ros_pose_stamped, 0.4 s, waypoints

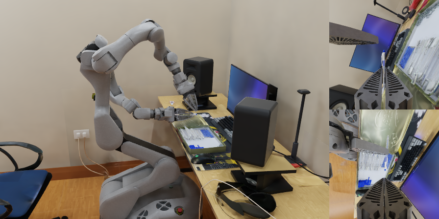R 530 -27 176, 41 -35 -84, 90 31 31, 0. L 527 57 107, 99 5 -10, -7 -40 -92, 8. Camera 90 -1757 823, 14 93 -34, 99 -14 0
right_pose: {position: {x: 0.5304, y: -0.0270, z: 0.1760}, orientation: {x: 0.587, y: 0.760, z: -0.014, w: 0.280}}
right_gripper: {position: 0.0000}
left_pose: {position: {x: 0.5268, y: 0.0572, z: 0.1069}, orientation: {x: -0.628, y: 0.394, z: -0.551, w: 0.383}}
left_gripper: {position: 0.0076}

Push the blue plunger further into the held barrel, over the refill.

right_pose: {position: {x: 0.5308, y: -0.0278, z: 0.1762}, orientation: {x: 0.588, y: 0.760, z: -0.014, w: 0.277}}
left_pose: {position: {x: 0.5440, y: 0.1052, z: 0.0769}, orientation: {x: -0.592, y: 0.520, z: -0.507, w: 0.350}}
left_gripper: {position: 0.0000}
